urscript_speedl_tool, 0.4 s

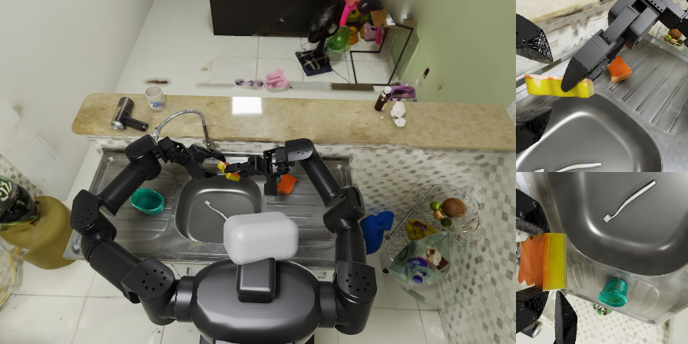R -110 1071 729, -80 58 15, -60 -76 -27, 62. L -151 1031 731, 59 77 24, -58 61 -53, 56. Camera 1349, 0 82 57, 100 0 0

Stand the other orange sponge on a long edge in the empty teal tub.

speedl(in_tool([0.000, 0.001, 0.000, 0.00, 0.00, 0.00]), a=5) # right
rq_move(100) # right
speedl(in_tool([0.003, 0.001, 0.062, 0.00, -0.01, 0.00]), a=5) # left
rq_move(114) # left
